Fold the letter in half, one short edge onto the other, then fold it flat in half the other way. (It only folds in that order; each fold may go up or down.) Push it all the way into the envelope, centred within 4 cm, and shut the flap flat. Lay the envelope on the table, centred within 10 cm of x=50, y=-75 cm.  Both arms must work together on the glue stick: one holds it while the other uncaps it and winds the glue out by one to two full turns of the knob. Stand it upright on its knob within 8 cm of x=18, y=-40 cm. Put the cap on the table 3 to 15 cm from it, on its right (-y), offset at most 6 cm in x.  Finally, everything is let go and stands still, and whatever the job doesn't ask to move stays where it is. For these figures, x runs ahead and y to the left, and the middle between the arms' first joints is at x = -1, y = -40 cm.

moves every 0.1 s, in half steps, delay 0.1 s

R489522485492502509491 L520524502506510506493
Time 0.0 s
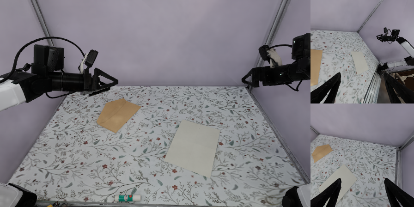C540 R593594397467561572594514531090 L463583377587534535549436440090

R480544472483504519491 L538546506511518512493
R474552467480504525494 L546556508513522515495
R465550460478504531490 L556564509519528517493
R460538458483502535490 L556560509526532517493
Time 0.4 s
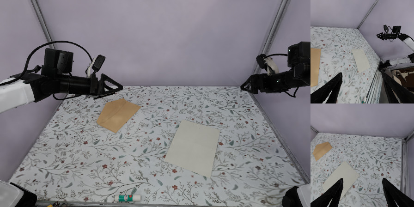C540 R592604393465567565594524525078 L467593378587540528548439437081

R459528461487502533494 L552544510529530514495
R457530460486502536491 L557542511533532513492
R454530464486504536491 L561534514536534511493
R457526469488502535494 L559520515535532510495
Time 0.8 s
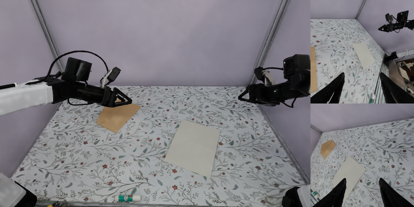C540 R588613386457569558590540518064 L474606378586547518544447428070

R456530468486502536490 L561522518535532510492
R454532469486502536490 L562526520536534511493
R457528469488502535494 L557524518534532511500
R455530466486502536491 L559536515532532512493
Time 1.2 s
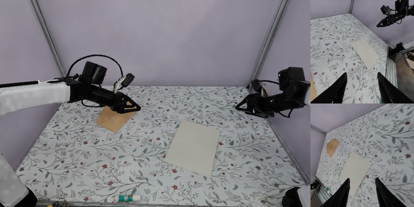C540 R583623379449570551584554509054 L483613380585551511536459416063

R454530469487502537491 L557544511530534515493
R456524472488502535494 L554538510529530514495
R454530469487502537490 L557542511527532515492
R454530469485502538491 L556546509527534515492
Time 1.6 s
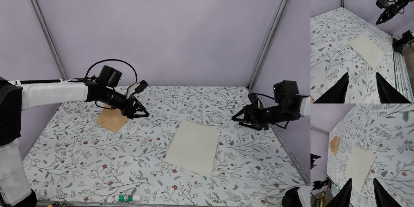C540 R579631374442567545575566500042 L491623381582558504526469409054

R458530471486502536494 L553540511524532514495
R455532470484502537491 L554548510525532516493
R455536470483502539491 L555552508523534517493
R456538472484502537494 L550544506522530515495
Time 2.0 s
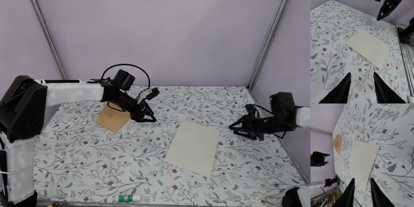C540 R575638368434563541565575490028 L499632383577564498515479403043

R457542469481502539490 L552550507523532517492
R457536474484502537490 L549550504522532518492
R461532476486500536494 L548546507522530515495
R468516484491500528500 L533532502516524512500
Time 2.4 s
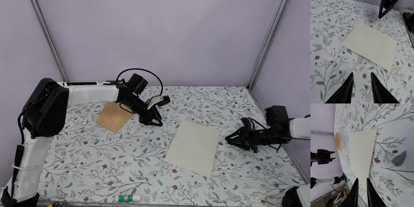C540 R570648362426558536553582478018 L507641385571570494502489401035

R477496497500498521500 L524526498512520509493
R482484505505496513500 L523518500511518507493
R486482503506496510500 L526512506513518506495
R486486499503496510500 L525516499510516506500
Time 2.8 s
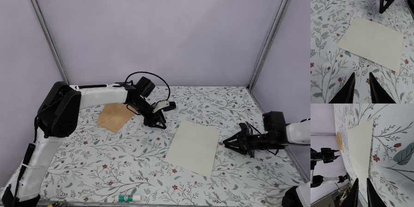C540 R569649362424554536549584476018 L510646386567574492495494400028

R487488498502496508500 L520516495508514507500
R486490496501496509500 L518512495506514506500
R486490496501494509500 L518506499506512503500
R488490495502494508500 L519506501506512503500
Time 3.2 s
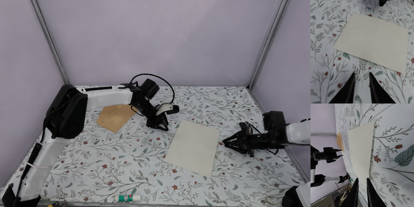C540 R569649362424554537548584476018 L512649386564576491491496401028

R487490494502494508500 L517508497505512504500
R488492495501494509500 L516504496504510502500
R488492495500494507500 L510500494503508501500
R488492495501496506500 L506496494503506501500
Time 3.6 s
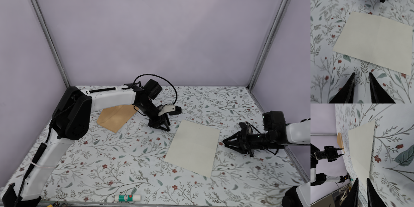C540 R569649362424553536548585476018 L513651386562578491488498401028

R488492495501496506500 L507494496
R488492495501496506500 L507492496
R488492495501496506500 L507492496
R488492495501496506500 L508492493
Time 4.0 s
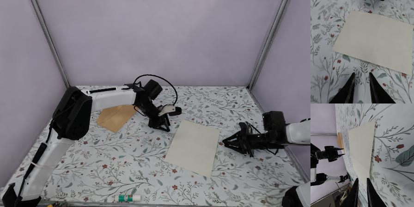C540 R569649362424553536548585476018 L513651386562578491488498401028

R488492495501496506500 L509492495
R490492494501496506500 L509492495
R490492494501496506500 L509492495
R490492494501496506500 L509492495
R491492496501496506500 L509492495
R491492496501496506500 L509492495
R491492496501496506500 L505494497
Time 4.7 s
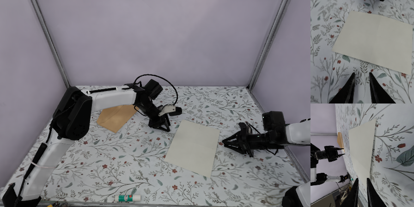C540 R568649362423553536547585476018 L514650386562578491486499401028

R492492498501496506500
R491492496501496506500
R494494497
R495496499
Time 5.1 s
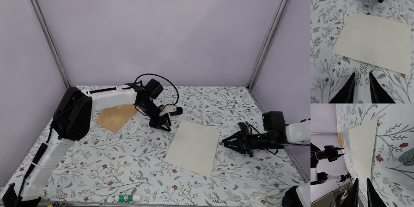C540 R568648362422552536547585477018 L514650386562578490486499401028

R495496499
R496496498
R496496498
R496496498
R496498498
R496498498
R496498498
R496498498
R502512515 L511508515497502499484
R506528531 L520518530497504499484
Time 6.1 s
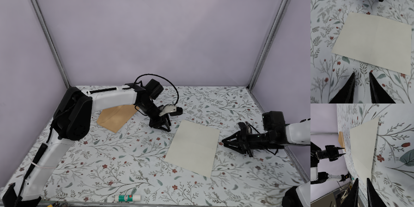C540 R568648362422551536546586477018 L515650386562578490485499401022

R505546532 L518534527499504498484
R502544536506498499500 L503550510497502502494
R500532532512498498500 L488550495494500506492
R501526530515498498500 L492540498
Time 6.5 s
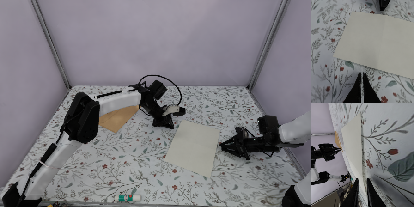C540 R568657363421552532545585472018 L518655389562578489484499401000

R501512522512498498500 L493544500
R502512515509500495500 L493548500
R498510513505502493500 L493540500
R490510515502502492500 L494528501
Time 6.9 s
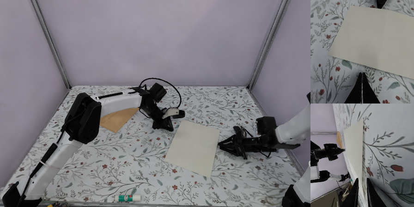C540 R567658366419548534543587478018 L518659389561578489484498401000

R484510516500502493500 L497518502
R481510515499504494500 L497514502
R483508519499504494500 L494514501
R484508521499506494500 L494516501
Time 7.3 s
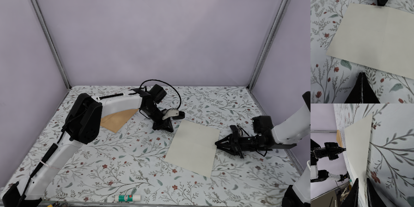C540 R563658367419549533544587480018 L518659389562578489484499401000

R492508518499506494500 L494516501
R498508517499508494500 L494516501
R500492516501508497500 L493516500
R498474517503506501500 L493516500
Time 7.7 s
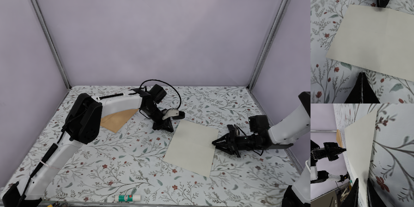C540 R561658367419549533544587479018 L518659389562578489484499401000

R494456517506504506500 L494516501
R492438518508504509500 L493514500
R486424520513504518500 L494514501
R482416517514502524500 L493514500
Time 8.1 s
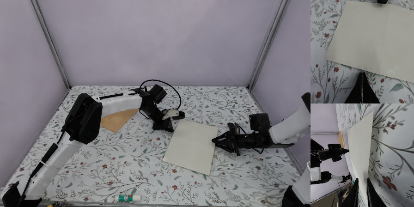C540 R560652369418545535540589479018 L518659389562578489484499401000

R475432517513500523500 L494514501
R471448517511500519500 L493514500
R476464514510500513500 L494514501
R486476512507500508500 L494514501
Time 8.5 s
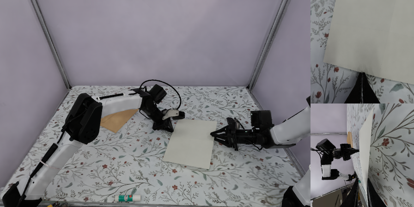C540 R556645371414536537532593483018 L518659389562578489484499401000

R496486509505502504482 L493514500
R500492507503502501482 L494514501
R501494506503502501492 L494514501
R500494504 L494514501
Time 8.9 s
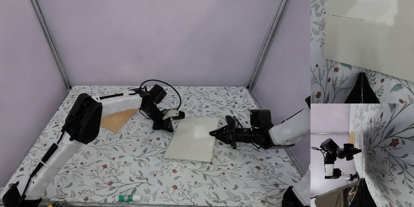C540 R556644371414534537530594484000 L518659389562578489484499401000

R500496504 L493514500
R500494504 L494514501
R500496504 L471496510
R500496504 L449478520
R500496504 L433466527
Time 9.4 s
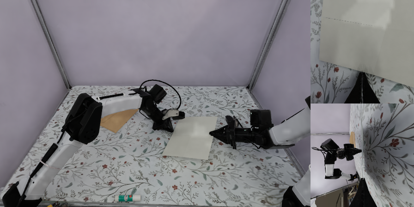C540 R556644371414534538530594483000 L517660389562577488483499402000

R495462515517494502500 L405440539495490499500
R489430525531488505500 L386416542492482498500
R486404536545482506500 L387398537487472494500
R482382545557480507500 L403384532486464487500
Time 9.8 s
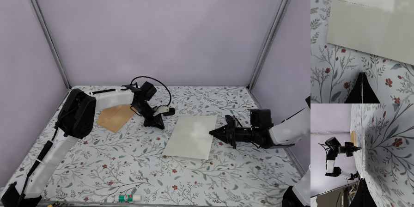C540 R555640372412530536528595488000 L503656396562578489490494401000

R482384545563480505500 L416384523481458483500
R482398540564480503500 L425394518478454482500
R481416536563482501500 L428402523477452481500
R483426535564484500500 L426406528477452481500
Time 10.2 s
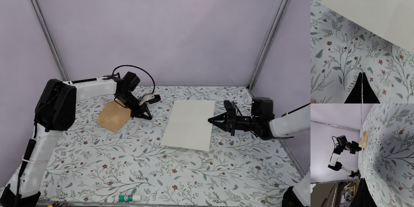C540 R552627378408519534525596514000 L490644399567574494510484402000

R486446529550488499500 L446422522484462484500
R489458529550490499500 L443424521484462484514
R488460532552490498500 L439428519482462485506
R489464529547492498500 L450438513486468487500
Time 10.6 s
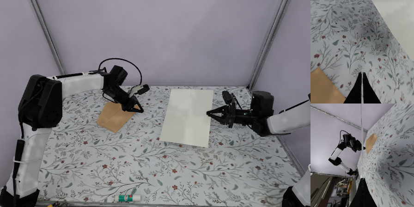C540 R551622381406512532523591534000 L482638402570571500527473407010

R490462531549492497500 L434440522485464486500
R490460531552492498500 L426446524485462486505
R492464530547494498500 L434454517488468486505
R490466531547494498500 L426462524488466486508
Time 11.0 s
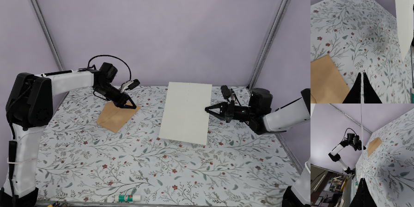C540 R549619384404506529521584551000 L471634406572569506541464416005

R490466527547496498500 L424468525489466485507
R489464529547496498500 L425474522489468485505
R493470525538498499500 L418482526489468485509
R498476520527500498500 L416484530490468487509
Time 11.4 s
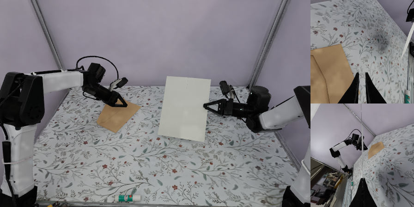C540 R548617386403502526519574564000 L460635410573567512552456427015

R499482514518502499500 L413488529490468487506
R499486514515502498500 L437484518494476490500
R500486516513504499500 L437488518494476490509
R500486516512504500500 L435490519493474488509
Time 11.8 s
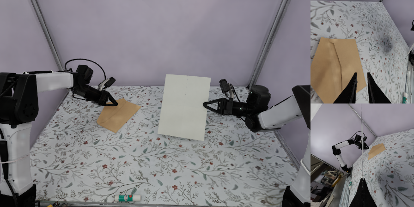C540 R548616386403501525518572567000 L449637414573566518560450438023

R500488516512504500500 L427496521493472488506
R500488516509504499500 L432494518494476490500
R500490516507504500500 L440496516495478491509
R500490516506504499500 L454496512495482491509
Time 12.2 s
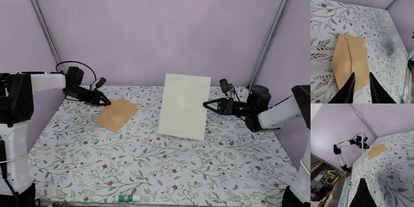C540 R548616386403501524518571568000 L439638418573565524566446447032

R500490516506504499500 L461500508493484492506
R500490516506506499500 L461504508493486492500
R501490518506506499500 L465506507493486492500
R500490516506506499500 L469508506494488494500
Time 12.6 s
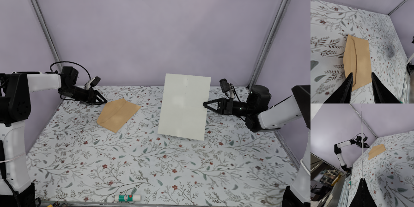C540 R548616386403501524518571569000 L434638419572564527568443453038

R500490516506506499500 L474510503494490494500
R501490518506506499500 L476512502494490494500
R501490518506506499500 L474514503494490494500
R501490518506506499500 L474516503494490494500
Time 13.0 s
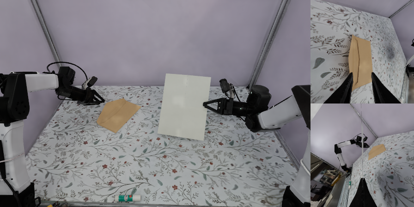C540 R548616386403501524518571569000 L431638420572563529569442456038

R500490516506506499500 L480514502495492496500
R501490518506506499500 L486514499495494496500
R500492516504504500500 L489512497495496496500
R501492513 L492510498
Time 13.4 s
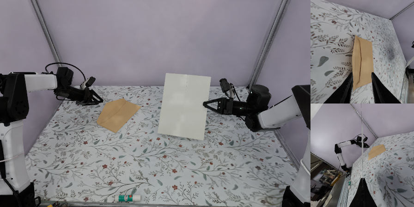C540 R548615386403501524518570569000 L430639421572563530569441458038

R500494512 L492508498
R500496512 L492508498
R501496513 L492504498
R501496513 L492504498
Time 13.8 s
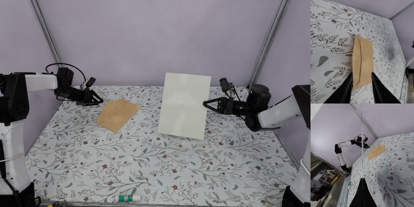C540 R548615386403501524518570570000 L430639421572563529569441458038

R500496512 L492504498
R501496513 L492504498
R501496513 L492504498
R501496513 L492506498
R501496513 L494506497
R501496513 L496506498
R502496511 L501504497
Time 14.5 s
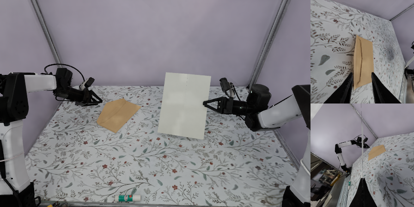C540 R548615387403500524518569570000 L428639421572562530569440460038

R500500507 L501504497
R501502506 L501504497
R500502504 L501504497
R500502504 L501504497
R500502504 L501504497
R500502504 L501504497
R500502504 L501502497
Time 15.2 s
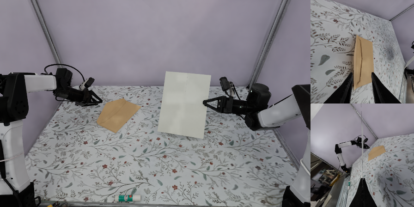C540 R547614387403500525518569570000 L428640421572562530569439460038

R500502504
hold
hold
hold
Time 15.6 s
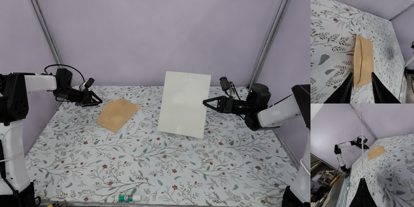C540 R548615388403500526519569570000 L428640421572562530569439460038

hold
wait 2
R500498500546500488500 L497512518
R500498500590500476500 L494526538
R500498500630500465500 L510542545
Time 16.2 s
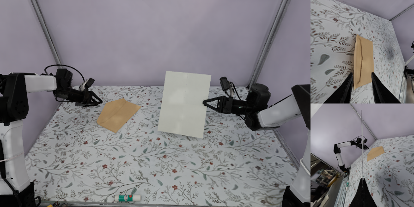C540 R548615388403500526521558578000 L429642421573562529568439461038

R500498500650500460500 L522546547
R502498499661500459500 L535536537
R501498497666500456500 L542524538508502502500
R501526497624500468500 L550516538511502503500
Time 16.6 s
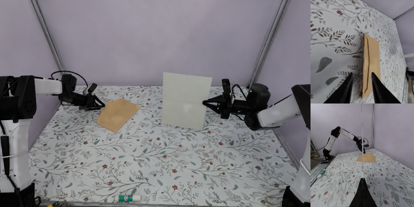C540 R548615388403501526526490596000 L430651425573563527568437463038

R501554497580500479500 L549518537511502503500
R501582497542500490500 L532510532509500504500
R500594493520500495500 L517500529509498504500
R500590488512500498500 L506492527508498507500
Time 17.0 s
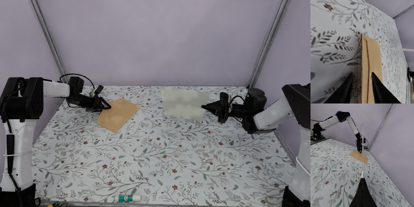C540 R547626389403501526523460589000 L436655427574562526567436462038

R500582488512500500500 L503486526510498506500
R502552487469500511500 L502488524508498507463
R502524487428500523500 L503490521508498507463
R501496490392500532500 L503490521508498507479
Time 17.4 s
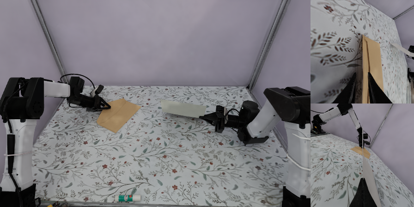C540 R547638389403502526524468592000 L436655427574561527567436461001

R501488490370500538500 L502490520507498508500
R501494490367500537500 L519478496507492508500
R501496490372500534500 L534466476507486508500
R501496490384500532500 L545456458507482508500
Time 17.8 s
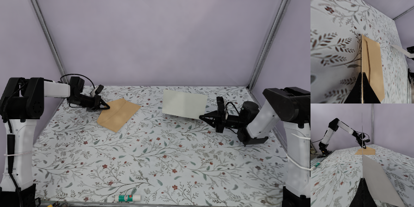C540 R547637389403501526525525594000 L437655426574561529567436462001

R501496490392500529500 L556454445505478509500
R501496490394500528500 L556458449509472508500
R501496490397500529500 L552462454513466506500
R501496490421500522500 L535464480515470505500
